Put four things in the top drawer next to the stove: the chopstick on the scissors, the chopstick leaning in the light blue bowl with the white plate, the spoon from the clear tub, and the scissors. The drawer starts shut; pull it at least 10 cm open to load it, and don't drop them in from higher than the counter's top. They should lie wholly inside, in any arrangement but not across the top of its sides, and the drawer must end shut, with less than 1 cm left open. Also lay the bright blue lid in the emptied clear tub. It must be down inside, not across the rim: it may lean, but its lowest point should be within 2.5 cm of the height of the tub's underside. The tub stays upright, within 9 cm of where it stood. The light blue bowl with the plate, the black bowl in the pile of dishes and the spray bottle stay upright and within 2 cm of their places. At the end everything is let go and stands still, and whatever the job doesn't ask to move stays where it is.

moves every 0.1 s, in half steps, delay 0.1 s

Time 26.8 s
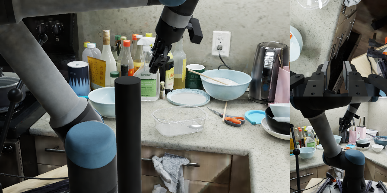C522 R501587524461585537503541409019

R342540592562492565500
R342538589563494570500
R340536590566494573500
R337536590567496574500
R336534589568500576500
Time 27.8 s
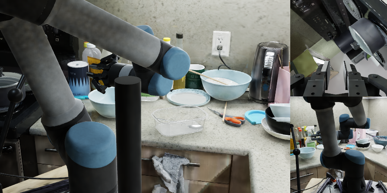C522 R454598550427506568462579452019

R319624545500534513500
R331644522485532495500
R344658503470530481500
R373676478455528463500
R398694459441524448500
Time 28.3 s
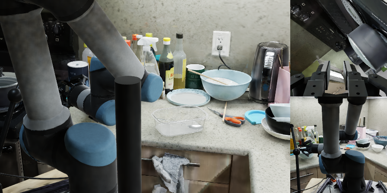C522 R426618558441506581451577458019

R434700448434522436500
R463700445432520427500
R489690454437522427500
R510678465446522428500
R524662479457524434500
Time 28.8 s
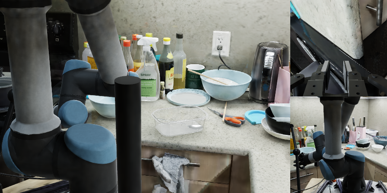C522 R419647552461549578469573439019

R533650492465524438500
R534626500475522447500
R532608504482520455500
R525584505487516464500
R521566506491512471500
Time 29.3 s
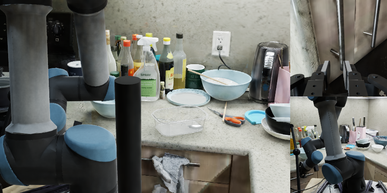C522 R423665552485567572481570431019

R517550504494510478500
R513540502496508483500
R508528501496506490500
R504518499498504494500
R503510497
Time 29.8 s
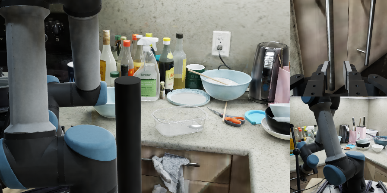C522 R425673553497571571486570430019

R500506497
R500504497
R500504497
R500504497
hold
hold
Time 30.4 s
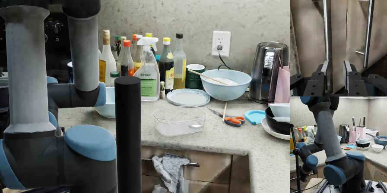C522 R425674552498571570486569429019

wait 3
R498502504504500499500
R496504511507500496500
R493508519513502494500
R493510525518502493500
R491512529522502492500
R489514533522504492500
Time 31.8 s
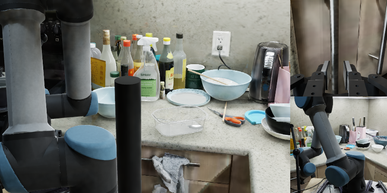C522 R423677559504559580489580441019

R498512523509508492500
R499512520508508493500
R499510517506506495500
R500506513505504496500
R499504508
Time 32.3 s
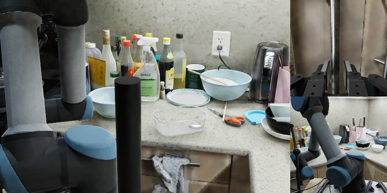C522 R423679562509555583490583446019

R500502506
R498500504
hold
hold
hold
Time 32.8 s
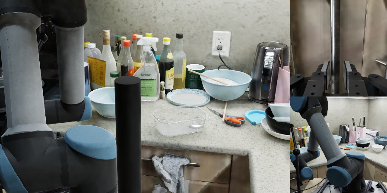C522 R423679562510554583490584447019

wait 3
R500502497498500501500
R500502494496500501500
R499502493494500502500
R499502493494500502500
R498500486488498505500
R496500477484496506500
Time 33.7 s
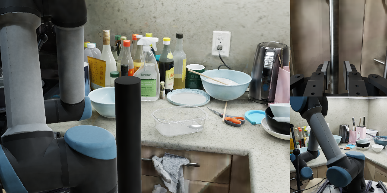C522 R423679562510556582490583445019

R494498468477494510500
R493498461474492512500
R493498458469492513500
R492498457468492515500
R493498456466492513500
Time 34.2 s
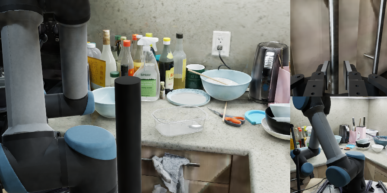C522 R422679558504566575487575435019

R492498454465492514500
R492498454465494514500
R491498453465494514500
R491500453464494513500
R491500453464496513500
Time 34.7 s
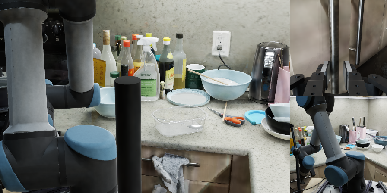C522 R421679552497577564485563424019

R491500453464496513500
R491500453462498511500
R489500451462498511500
R489498451464498510500
R487500445464498510500
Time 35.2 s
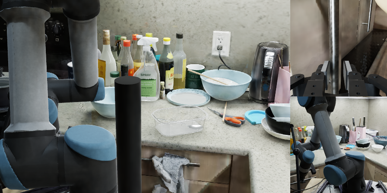C522 R420679545490588547483545412019

R486500441464498510500
R483502435467498510500
R482502431468498512500
R482502433475498511500
R485502437481500509500
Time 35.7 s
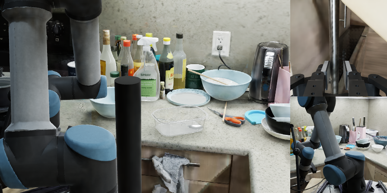C522 R418678537486593533482530406019

R487502445487500506500
R488500452491500505500
R491500465494500502500
R495500476
R497500484
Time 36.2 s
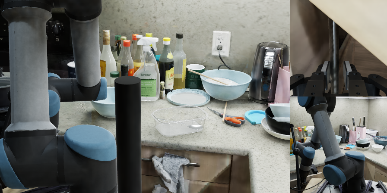C522 R416679531483595526481523405019

R498500489
R498498491
R499498493
R499498493
R499498496
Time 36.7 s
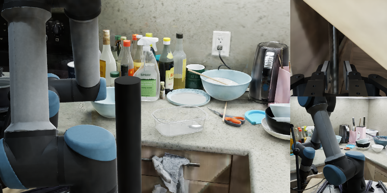C522 R415679529483595526481522404019

hold
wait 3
R509484498500498503500
R515468495500496506500
R528442492501494510500
R538422489502492511500
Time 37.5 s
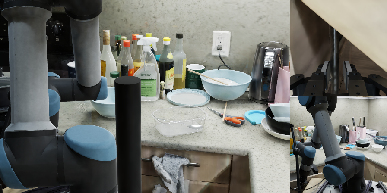C522 R416676528481595525482522404019

R559400492499490511500
R577384494499486511500
R611376510497482505500
R642374523494478500500
R669384539491476492500
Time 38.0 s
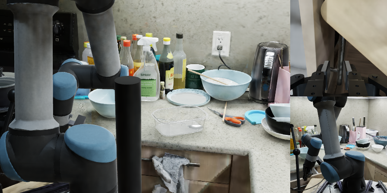C522 R427660527474594522488520403019

R689394553490474485500
R702408566489474481500
R710418572488474476500
R717426577489472475500
R718432578488472474500
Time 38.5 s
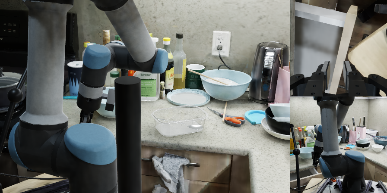C522 R453647535479597514501515401019

R721438578489472472500
R722442580488472471500
R716450578489472472500
R710456575488474474500
R684466566490476477500
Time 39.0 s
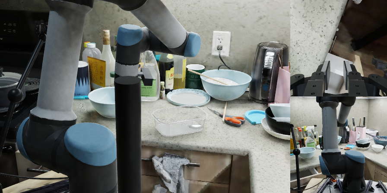C522 R488636548493600506519507402019

R658474557491480481500
R623484544494484484500
R598490534495488488500
R573494527496492490500
R558498521496494493500
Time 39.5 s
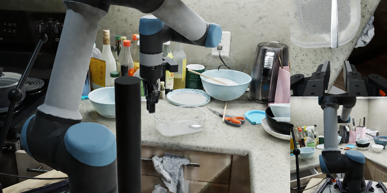C522 R506633555501600502528502404019

R540500516
R528502511
R518502506
R511502504
R507502502
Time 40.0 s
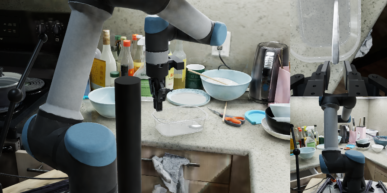C522 R512633557503600501530500405019

R504502502
hold
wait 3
R512510505
R525522510501502502500
R537544515
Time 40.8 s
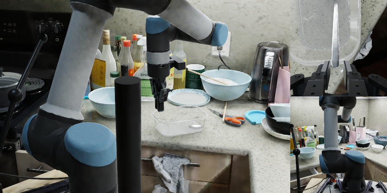C522 R513633557504600500530499405019

R544562517
R537566515
R528566511
R518556508
R510548505
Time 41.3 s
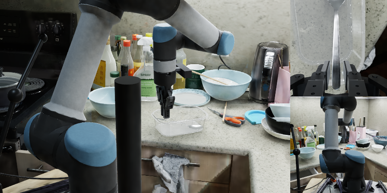C522 R518642559503600501529500404019

R504534502
R500522500
R499512498
R499508498
R499504498
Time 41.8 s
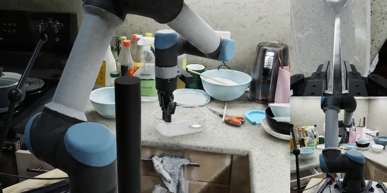C522 R519646560503600501529500404019

hold
hold
hold
hold
R499498498500500500481
R500496500500500500481
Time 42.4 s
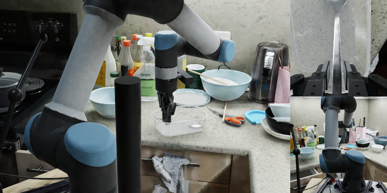C522 R519647560503600501529500404019

R500496500500500500481
R500496500
R500478500502500499488
R498458501502500499488
R493434501502500499488
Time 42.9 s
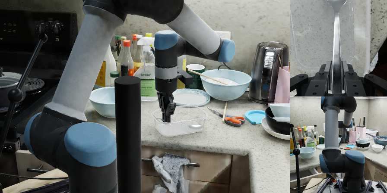C522 R519646559503600501529500404012

R486414502
R483414504
R480418504
R483434504
R485446505
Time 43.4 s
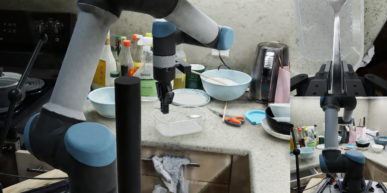C522 R517635559503600501529500404012

R490464504
R494476502
R497484503
R498490504
R501492504
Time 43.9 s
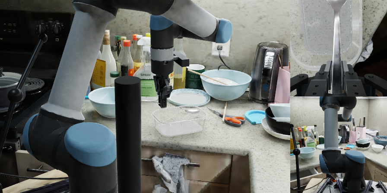C522 R515631559503600501529500404012

R501494504
R501496504
R500496503
hold
hold
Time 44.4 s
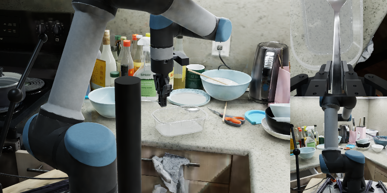C522 R515630560503600501529500404012

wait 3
R484496490498494501490
R469490482496490501490
R430478462493476504490
R398468443488466505490
R364464422485454507490
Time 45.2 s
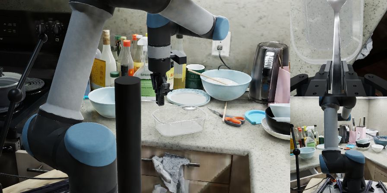C522 R512628558503600500533499406012

R340460406482446510490
R330470398479444513490
R329478397476444515490
R322498392473442521490
R318516388468442525490
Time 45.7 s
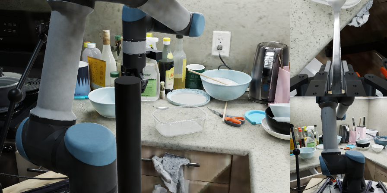C522 R486623544498600490559493420012

R314540389467440529490
R314558391464438531490
R330574407467442532490
R348584422470446529490
R369596444475454527490
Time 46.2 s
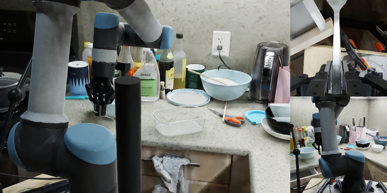C522 R462629530490596474580492441012

R386606463478458524490
R406612486486464520490
R420616503492468518490
R439610518498474513490
R454604529505478509490
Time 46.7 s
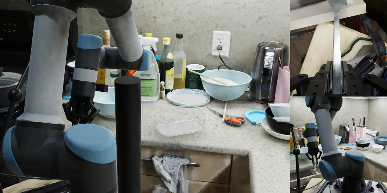C522 R444645526486592462592498461012

R470594545510482505490
R480586554515486503490
R491574566518488500490
R496566575521490497490
R501560581526492496490
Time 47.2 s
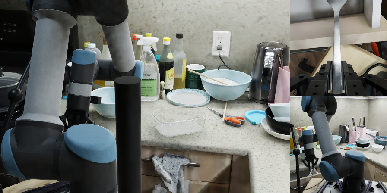C522 R441658534488594468595502469012

R504556584529492494490
R506558580536492493490
R506562577540492492490
R507562563542494490490
R505562549543494489490
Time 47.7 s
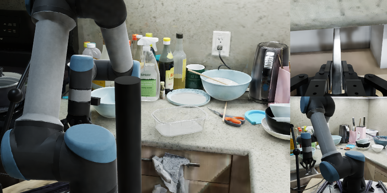C522 R442666546492599485596503473012

R506564532545496488490
R507566520545496488490
R508568512545496485490
R510572505542498485490
R510566502538498486490
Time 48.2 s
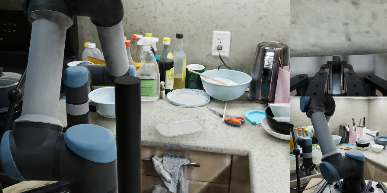C522 R443675551498600506597503476012

R510560499534498487490
R509550498526498491490
R509540498520498493490
R505528496515500495490
R505518496507500496490
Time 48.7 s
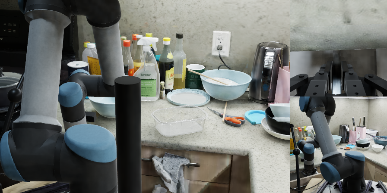C522 R444684551505597524597501477012

R502512496
R500506494
R500506494
R499506493
R499504493
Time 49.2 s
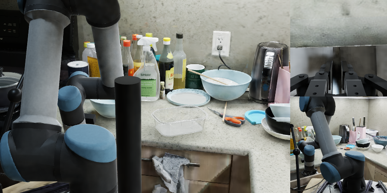C522 R444685551506597525597500477012

R500504494
R500502497
hold
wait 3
R500500500500500500514
R500498500500500500507
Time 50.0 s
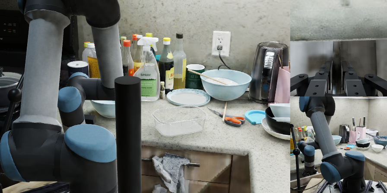C522 R444685551506597525597500477012

R500498500501500502507
R500498500501500502507
R503480497
R506462492
R513432484499500498500
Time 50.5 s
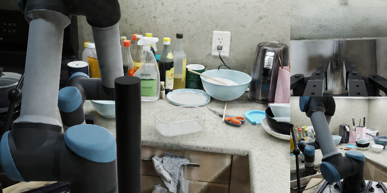C522 R444684550505597525597501477019

R519408476
R535384470
R551368464
R583356465
R610350468500502497500
